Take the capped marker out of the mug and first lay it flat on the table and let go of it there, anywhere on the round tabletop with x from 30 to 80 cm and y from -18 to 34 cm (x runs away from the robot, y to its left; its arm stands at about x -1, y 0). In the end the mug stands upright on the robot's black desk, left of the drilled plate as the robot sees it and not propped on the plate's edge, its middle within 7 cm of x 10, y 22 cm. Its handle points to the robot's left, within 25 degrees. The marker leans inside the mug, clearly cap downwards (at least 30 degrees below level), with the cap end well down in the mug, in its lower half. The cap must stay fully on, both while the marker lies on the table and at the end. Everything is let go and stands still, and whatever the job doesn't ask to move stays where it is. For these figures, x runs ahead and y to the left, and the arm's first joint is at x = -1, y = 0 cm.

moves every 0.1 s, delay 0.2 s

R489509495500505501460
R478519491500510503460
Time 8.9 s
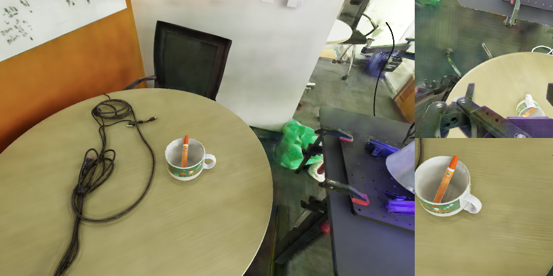C546 R578527379499600504488504401087e678449309

R476520490500511503460
R471525487500513504463
R467527485500515504474
R463530484500518505484
R472523487500514504493
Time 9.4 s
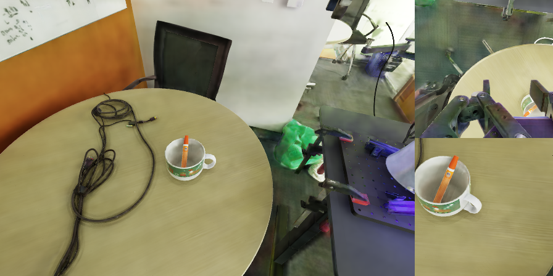C546 R572532377497600505478504403049e675447310

R471524487500514504500
R469525487500516505500
R465528485500518505500
R472523487500514504500
R471525487500514503500
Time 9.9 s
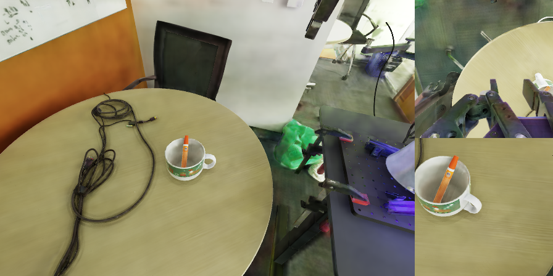C546 R561542372493599507461504408038e667443311

R469526487501515504500
R465529485501517505500
R472524487500514504500
R472526487500514503500
R469526488501516504500
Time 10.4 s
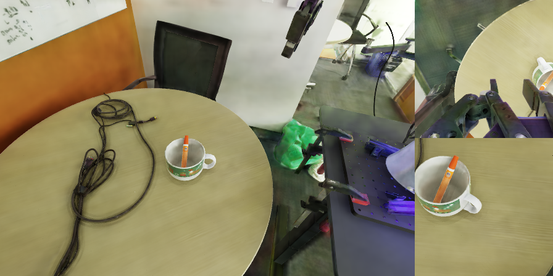C546 R550551368490599511445504416038e657440314

R465529486501518504500
R472523490501514503500
R472525493502514502500
R469525496503516503500
R464528496504518503500
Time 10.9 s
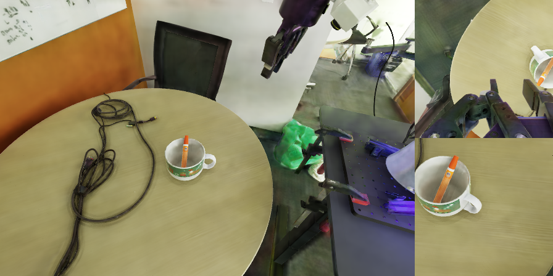C546 R540560361487598514432502427038e644437316

R470523497503513502500
R468525496503513502500
R465526496503515502500
R461528494504517503500
R468523496502513503500
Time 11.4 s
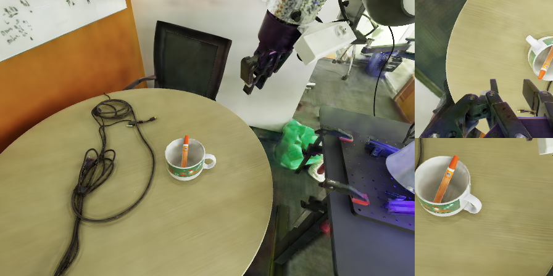C546 R531569357488597520420502440038e630437320

R466526494502514503500
R464527495503515503500
R460530493504517503500
R467524494502513502500
R466526493503514501500
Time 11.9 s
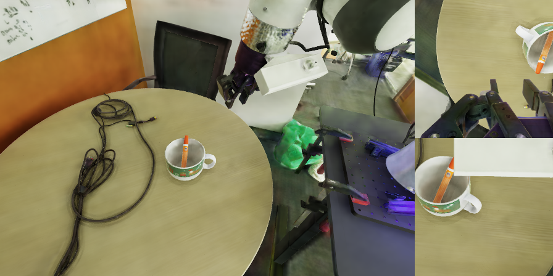C546 R521578354488596526411501455038e616440326

R465527493504515500500
R461529491505517501500
R468524493505514500500
R467526494505514500500
R466527495506515500500
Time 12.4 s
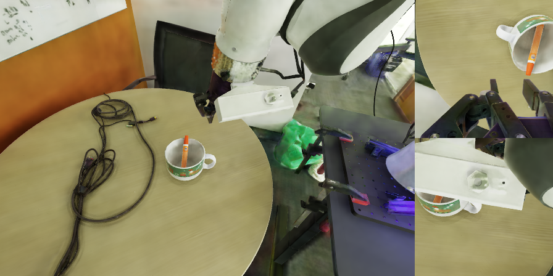C546 R510587349491595530404500471038e602446331

R464528495506516501500
R468525496506513501500
R471523497505511500500
R475519500505510500500
R477516501505509500500
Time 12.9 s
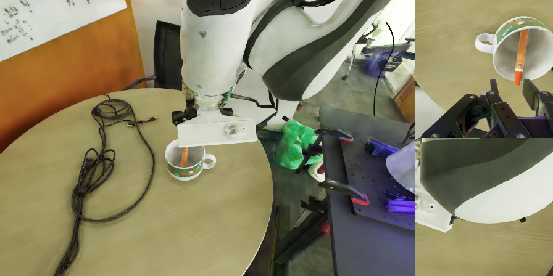C546 R500596344496594534401500488038e588454332

R480513502505508500500
R483511502504507500500
R486509502504506500500
R488508502504506500500
R489507502504505500500
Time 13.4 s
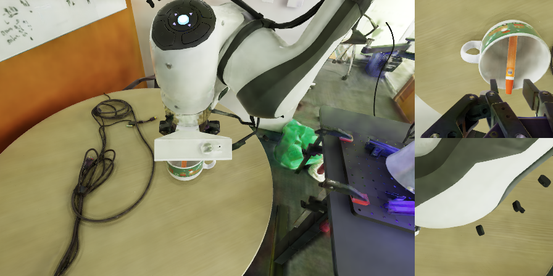C546 R495601343499593537400500496038e581460332

R489507501504505500500
R490506501503505500500
R493504502503504500500
R495502503503503499500
R497501504502502499500
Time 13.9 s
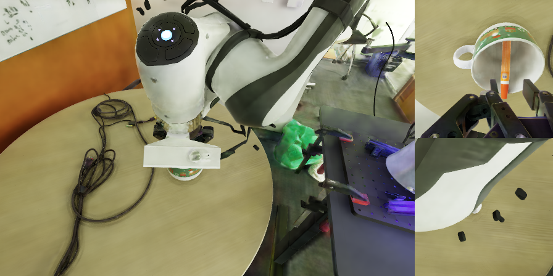C546 R491604342500592539400500501038e578464331

R498500504
R498500504
R499500503
hold
hold
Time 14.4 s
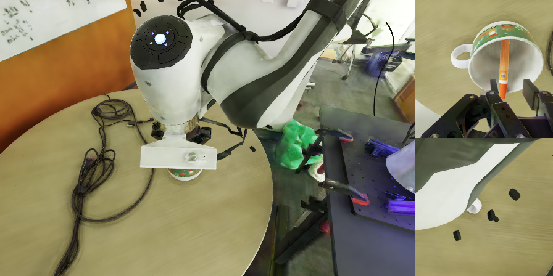C546 R490604343501592540400500503038e577465331

hold
hold
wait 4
R499512508500503500500
R497522516500506500500
R497525517500506500500
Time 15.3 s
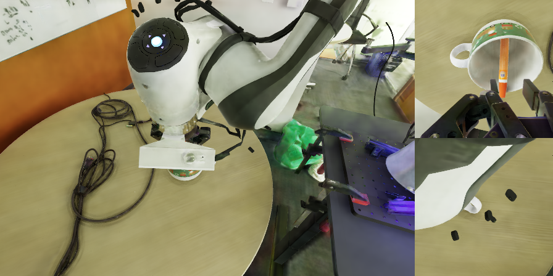C546 R490604343502591541400500503038e576466330

R496529515500504500500
R496529511
R495527508
R494523506
R493516504499499503500
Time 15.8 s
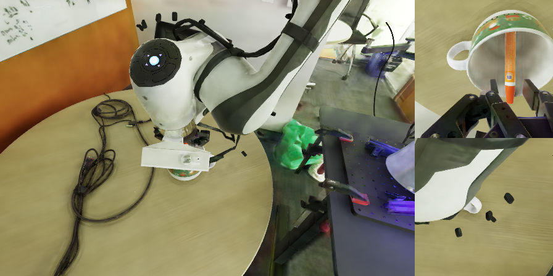C546 R491613349506591541401502510038e572470332

R493513503499498503500
R493511503499498503500
R493511504500498503500
R494511504500498503500
R494511504500497503500
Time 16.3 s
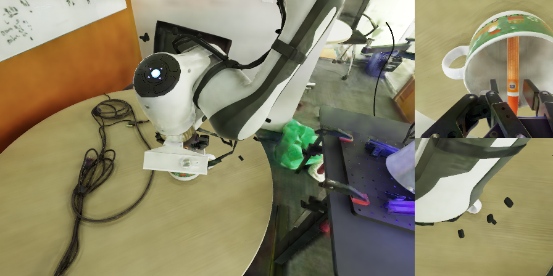C546 R491618351507591540401503511038e570474333

R494510503500497503500
R494510503500497503500
R494507502500497503500
R493505502500497503500
R493504501500497503500
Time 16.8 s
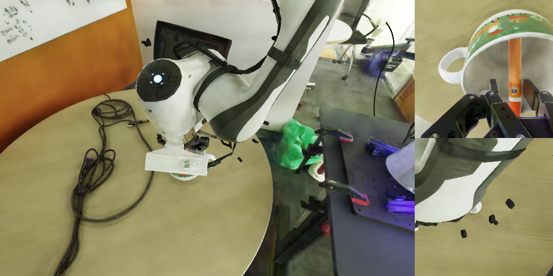C546 R491621352507591540401503511038e569476333

R494503501500497503500
R494502500500497502500
R494502500500497502500
R496502500
R497502501
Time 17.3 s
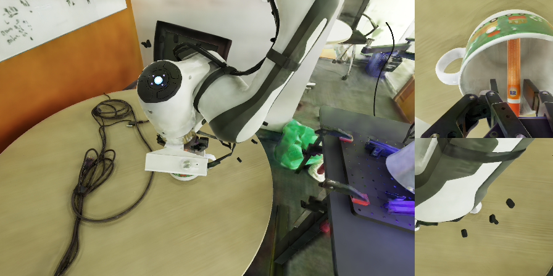C546 R491622353506591540401502510038e568476333

R499501501
hold
hold
hold
R500500500500500500462
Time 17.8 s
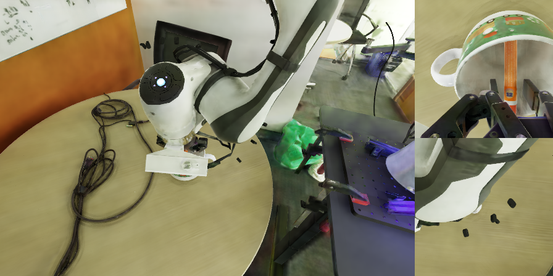C546 R490622353504591541400501509038e568477333

R500500500500500500462
R501500500500500500466
R501500500500500500476
R501500500500500500485
R501500500500500500485
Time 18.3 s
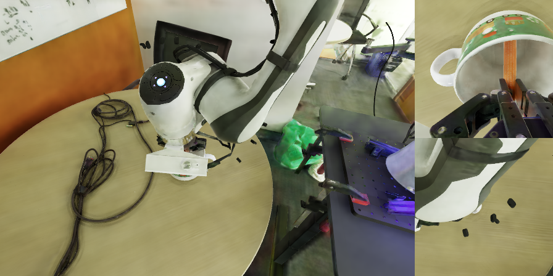C546 R490622353504591541400500509015e568477334

R501500500500500500485
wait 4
R501483503495498500490
R501466505490496501490
R504446511483493501490
R511429515478491500490
R524436522475490499490
R535450525475489498490
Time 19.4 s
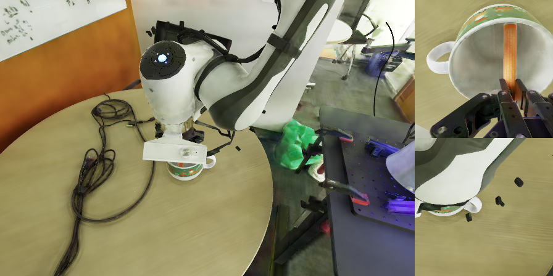C546 R487616355501595532400499505015e572473338

R534471516481490498490
R537491513482491498490
R537503510482491498490
R538508511481491498490
R536513516481490498490
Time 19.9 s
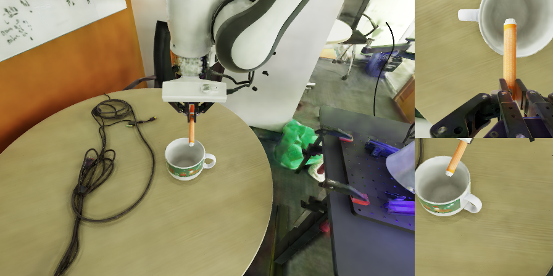C546 R495602367500600508400500496015e586463352

R533519518482489498490
R530525515482489498490
R524533509483488497490
R519538504484487497490
R513542502484487497490
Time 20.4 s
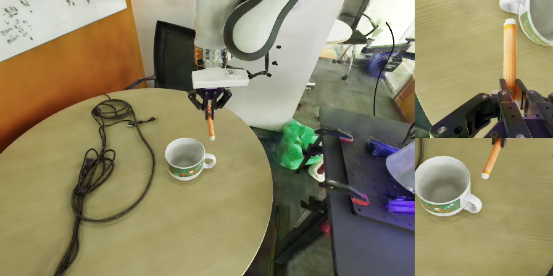C546 R509609376502599490401500484015e593466364

R506532499487490497490
R504533499488490497490
R504535501488489497490
R503530500490490497490
R501528500492493497490
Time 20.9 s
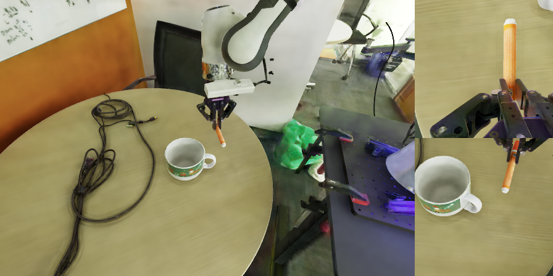C546 R515623380507597478404500472015e593476374

R500525499494496498490
R499520498496497498490
R499515498497497498490
R499511498498497498490
R498508498499497498490
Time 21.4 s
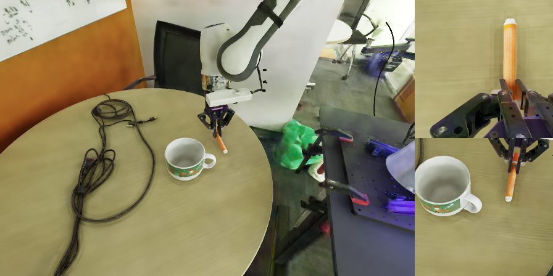C546 R516632380509596473406499467015e591485379

R499505498499497498490
R499504498499497498490
R499503499499498498529
R500502499499498498529
R500502499499498498528
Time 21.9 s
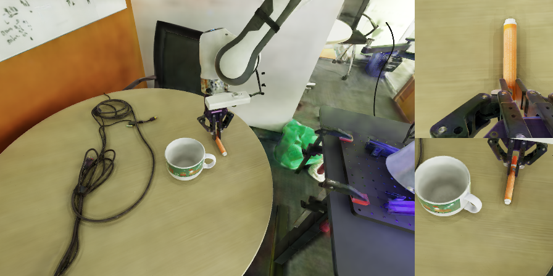C546 R516636380509595472406499466015e590488379

R500501498499498498519
R500501498499497498510
R500500498
R500500497
R500499498
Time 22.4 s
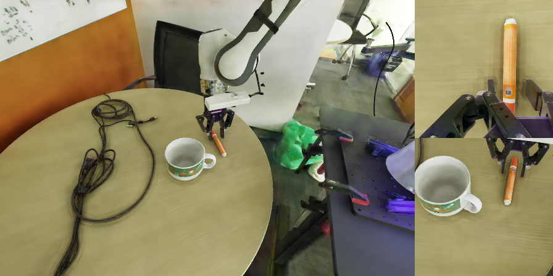C546 R516636380510596472406499466044e589488379

hold
hold
hold
hold
R501487499504501502500
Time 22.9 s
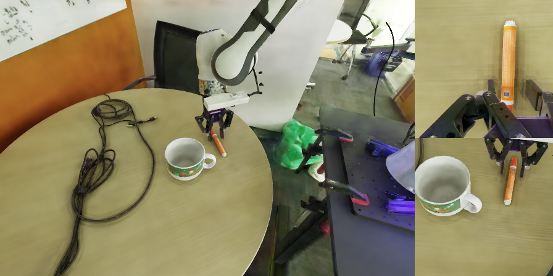C546 R516636380512595471407500464044e588488378

R501475499508501503500
R503470494514501506500
R507468488520501507500
R513472484522501507500
R517476482521500506500
R517480483518501506500
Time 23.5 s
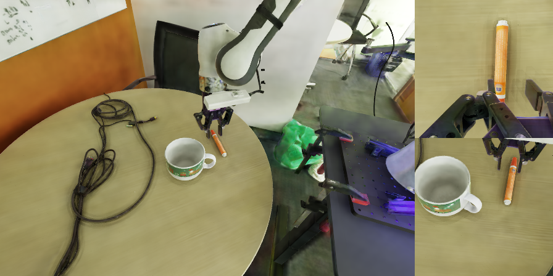C546 R513632380507597478407499464044e588483375

R515483488513501505500
R513485490511501505500
R512486491510501505500
R511487491511501506500
R510488488511501506500
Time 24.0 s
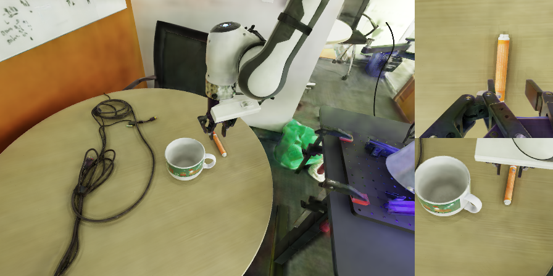C546 R516628375502600499407502464044e584472361

R509488487508501505500
R508489487505501504500
R507490490502500503500
R507491494501500503500
R507493495500500503500
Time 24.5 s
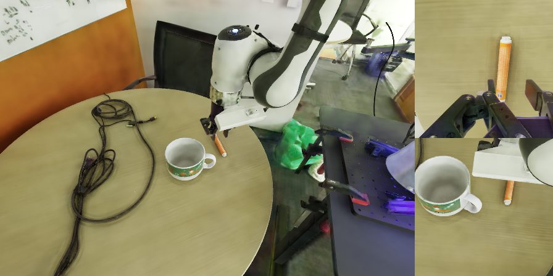C546 R517627373499600509407503464044e581469352

R507493494500500503500
R506494493
R504495495
R502497498
hold
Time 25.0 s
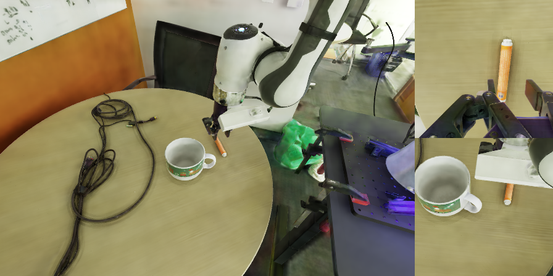C546 R518625372497599510407501464044e582467351

hold
R499502500
R498502500
R498502499
R498502499
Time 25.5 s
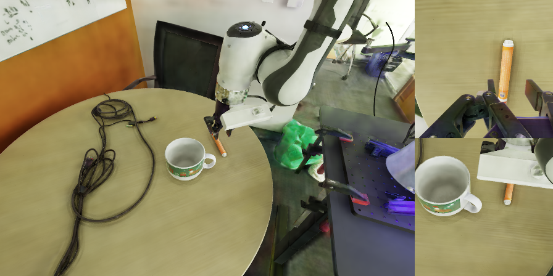C546 R519624372496599510407500464044e583466351

R498502499
R498502499
R499502500
R499502500
R499502501
R499502501
R499502501
R499502500
R499502500
R498501501
R498500501
hold
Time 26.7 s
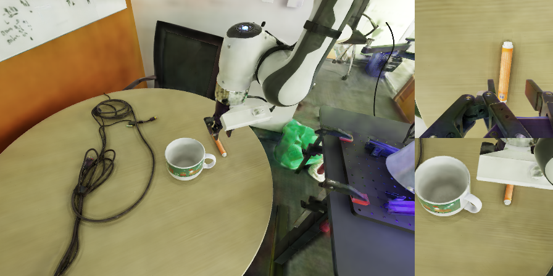C546 R519624371497599509407500464044e583466351

hold
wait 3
R501510499500501500500
R501518499
R501523499500502500500
R499524500501503500500
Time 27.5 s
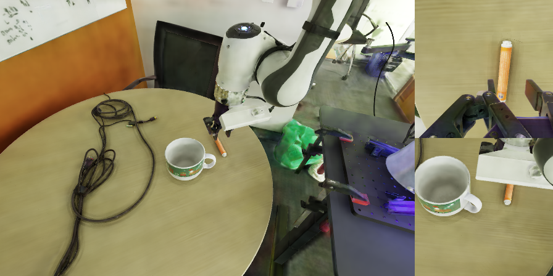C546 R519625371497600509407500464044e582467352

R498521500501503501500
R497514500502503501500
R496511501
R497509502
R497508502
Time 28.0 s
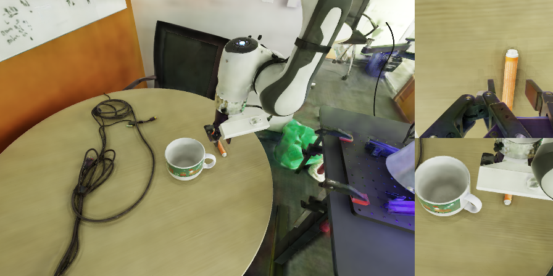C546 R520633371498600508406501466044e578472352

R497508502
R497508502
R497507502
R498505501
R498504501
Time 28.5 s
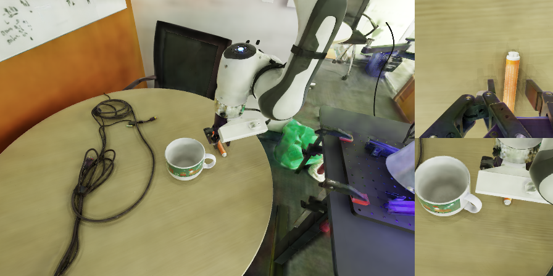C546 R520635371498600509406501467044e576474352

R498502501
R498501502
R498500502
R498500502
hold
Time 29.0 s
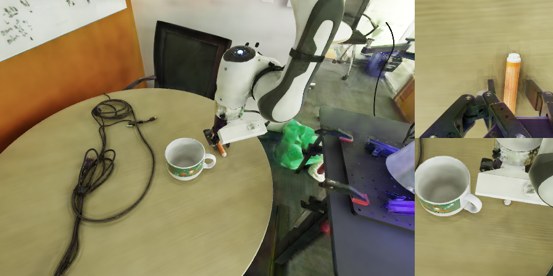C546 R519637371497600509406501467044e575476352

hold
hold
hold
hold
hold
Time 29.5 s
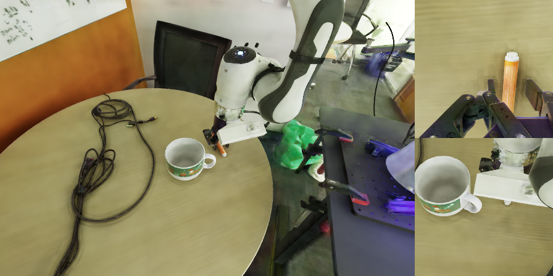C546 R519637371497599510405500468044e574476350

hold
hold
hold
R500500500499500500460
R500500500499500500460
R500500500499500500460
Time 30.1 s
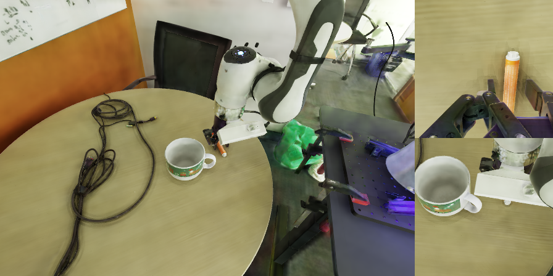C546 R519637371497599510405500467042e574476350

R500500499499500500470
R500500499499499500479
R500500499499499500485
R500500499500499500485
R501500499500499500485
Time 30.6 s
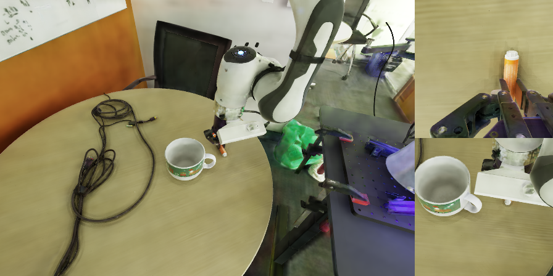C546 R519637371497599510405500468015e574476351

hold
hold
hold
hold
R500486498499497499490
R499471497498495499490
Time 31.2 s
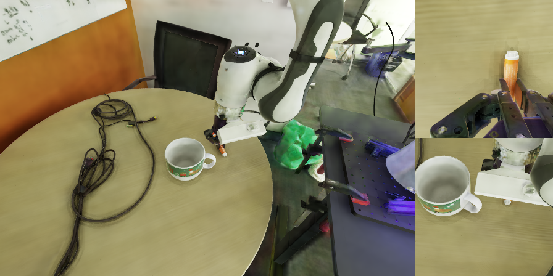C546 R519637371496599510405500467015e575475351

R497458495495489497490
R498447496492485495490
R499441495491481493490
R501441494490480492490
R502443491490479491490
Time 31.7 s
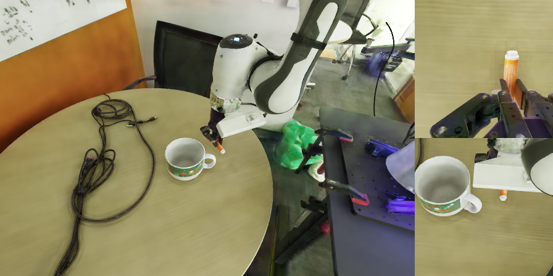C546 R515629369496600504411499455015e581471356

R502446487490478490490
R499450485490478490490
R498453485490478489490
R496459484490479488490
R494464484490479488490
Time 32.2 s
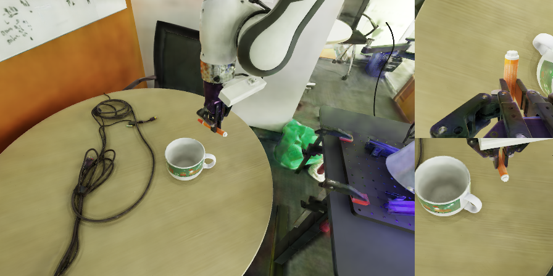C546 R513610366506600493427499432015e592464361

R491471482490479487490
R489478480490479487490
R486486477490480486490
R483493474490480485490
R481497473491480484490
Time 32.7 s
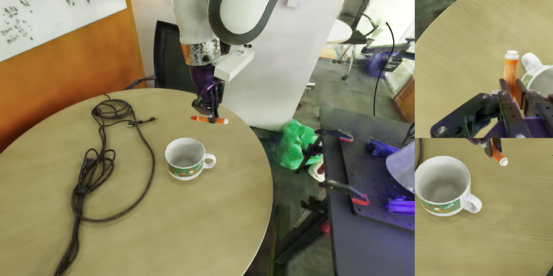C546 R510599363523597489450502414015e591464360

R480498474492480484490
R479498477494479484490
R480498481495479484490
R485499488497485487490
R486499490498486488490
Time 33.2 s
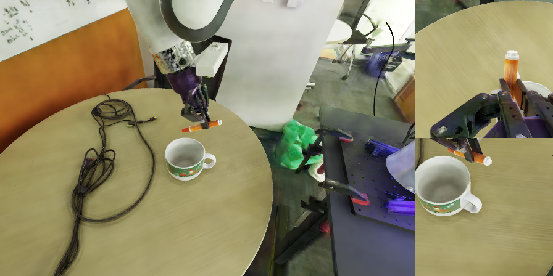C546 R505596354542590489475500403015e581474359

R487499492499487489490
R488497492500488489490
R490497492500490491490
R491497492501491492490
R492496493501491492490
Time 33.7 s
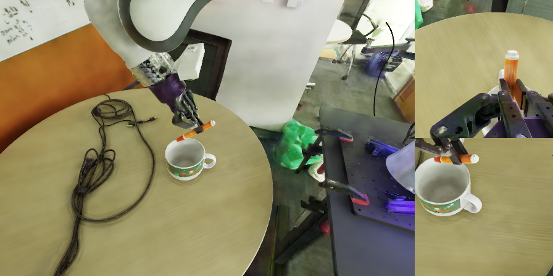C546 R501597350554584495492499400015e571484354

R492496493501491492490
R491495492501491492490
R492496492501492493490
R494496494501495495490
R496497496501497496490
